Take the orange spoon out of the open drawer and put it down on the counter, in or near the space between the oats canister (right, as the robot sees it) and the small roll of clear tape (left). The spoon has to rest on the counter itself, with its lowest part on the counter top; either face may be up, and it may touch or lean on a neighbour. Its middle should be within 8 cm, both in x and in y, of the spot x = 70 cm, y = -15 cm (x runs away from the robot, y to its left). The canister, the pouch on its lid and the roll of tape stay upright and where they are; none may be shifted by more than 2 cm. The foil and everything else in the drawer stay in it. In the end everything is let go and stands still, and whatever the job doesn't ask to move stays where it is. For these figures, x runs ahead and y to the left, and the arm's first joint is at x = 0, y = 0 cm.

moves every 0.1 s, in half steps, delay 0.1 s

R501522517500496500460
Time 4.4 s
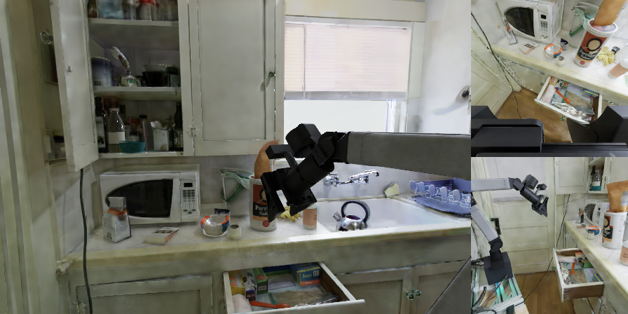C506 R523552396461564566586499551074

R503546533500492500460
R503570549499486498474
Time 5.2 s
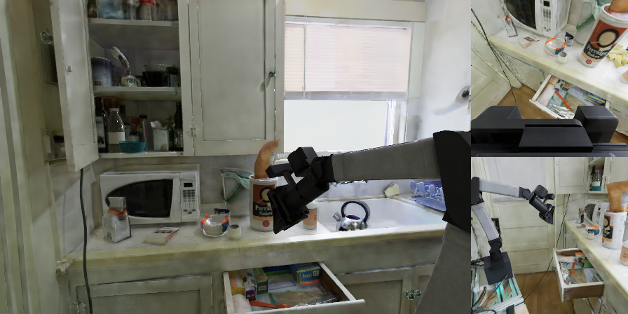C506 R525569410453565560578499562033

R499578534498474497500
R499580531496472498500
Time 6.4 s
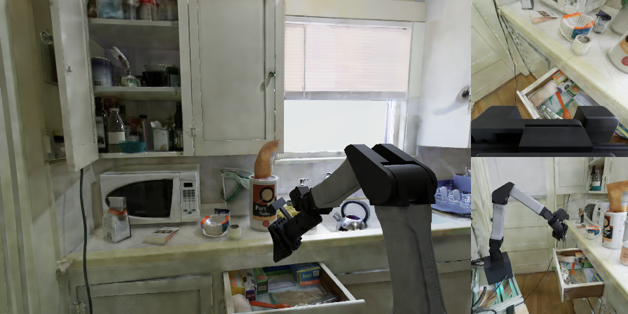C506 R527600427438569538553500585033

R502564532500472500500
R503570523498474501500
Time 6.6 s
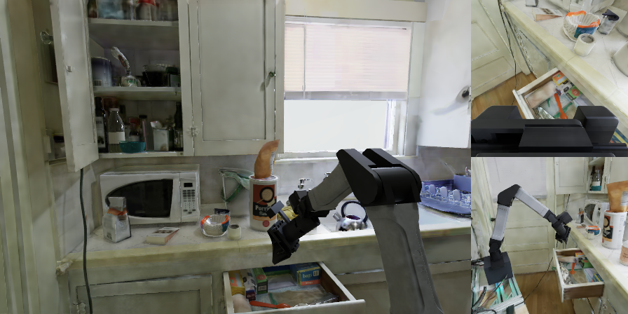C506 R527606432436569534546499589033

R502574519497472500500
R503584526496470501500
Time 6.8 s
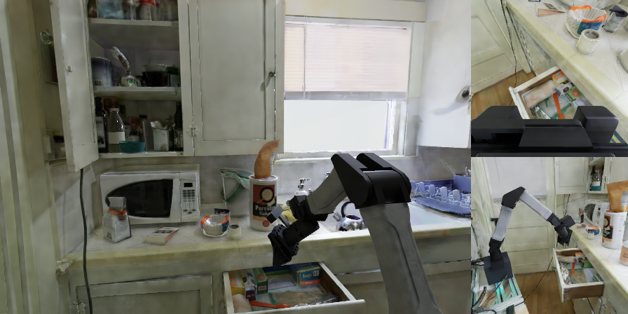C506 R527609434435568532542498591033

R504574512493476501500
R507580505492478499500
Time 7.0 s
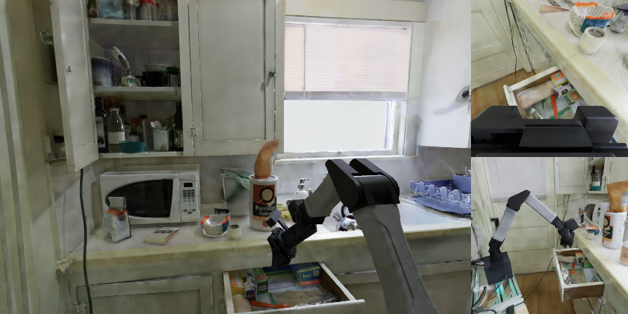C506 R528615439433569529537497593033

R505582503492478499500
R501592514492476499500
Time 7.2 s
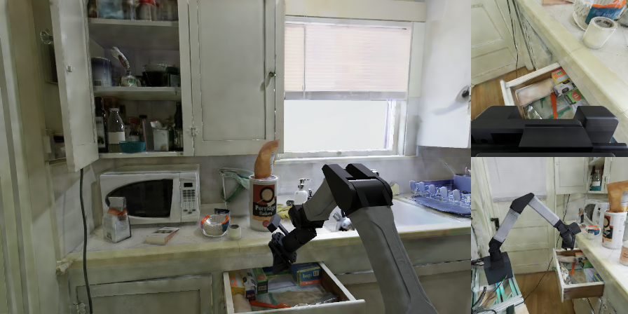C506 R528619440432569526533497594033

R502580503490482500500
R505586496490486500500
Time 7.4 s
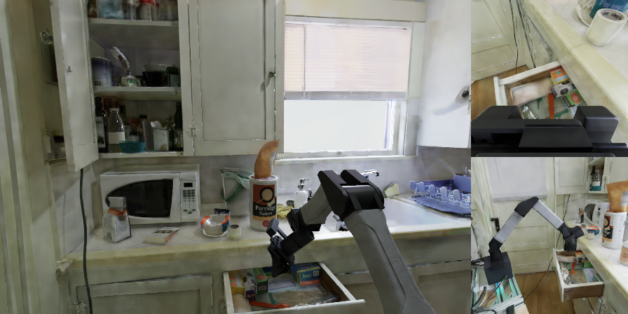C506 R528627443432570522528497596033

R503588495490488500500
R501592504491490502500
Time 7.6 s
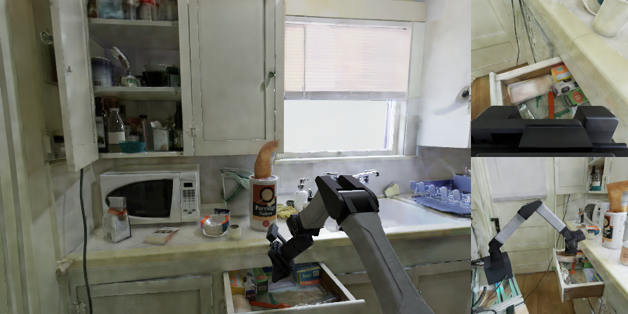C506 R528630444431570520526497597033

R503582500491492502500
R502574493491494502500
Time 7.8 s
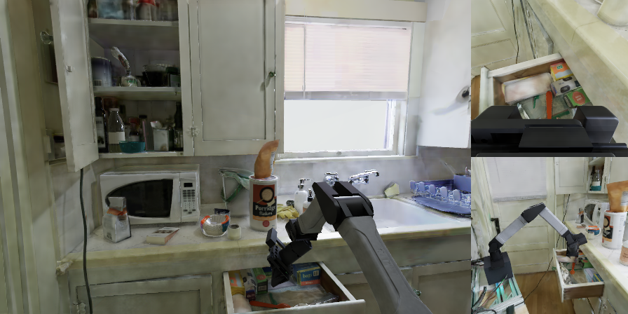C506 R528638446431570518524498597033

R501562492494496502500
R499554496494496502500
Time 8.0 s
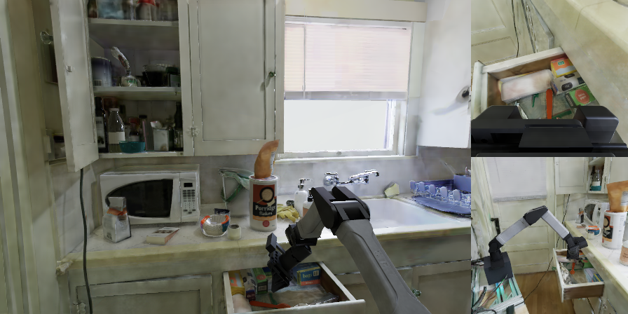C506 R528641446431570517523499597033

R498552497494498502500
R498548497
